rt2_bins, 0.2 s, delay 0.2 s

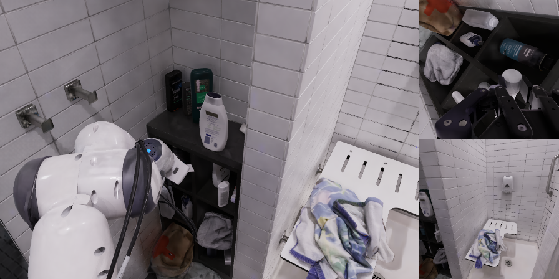R 758 -23 81, 61 -5 -79, 79 19 59, 27. Camera -93 -169 915, 78 1 -63, 1 -100 0

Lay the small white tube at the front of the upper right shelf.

0 127 124 111 129 127 139 255
